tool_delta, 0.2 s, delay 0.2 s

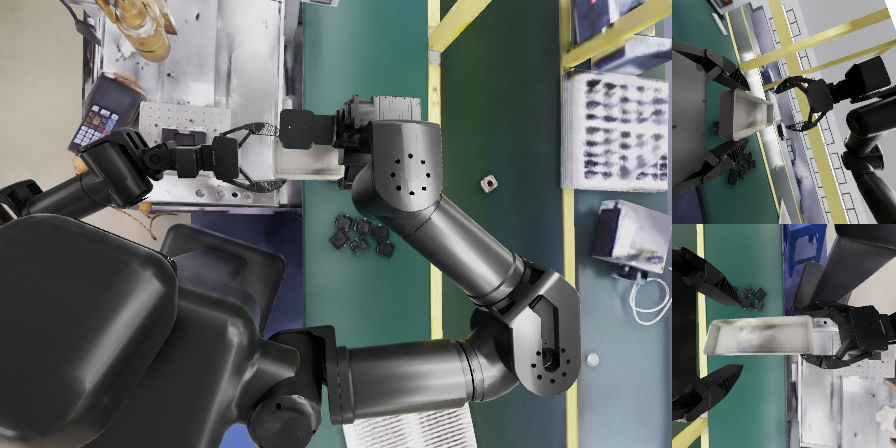R 129 635 138, -1 100 -1, 0 1 100, 94. L 29 673 138, 100 -1 2, 2 30 -95, 83. Camera 850, 18 98 1, 98 -18 0

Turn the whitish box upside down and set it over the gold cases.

R519501498499499500500 L499502500499501598478
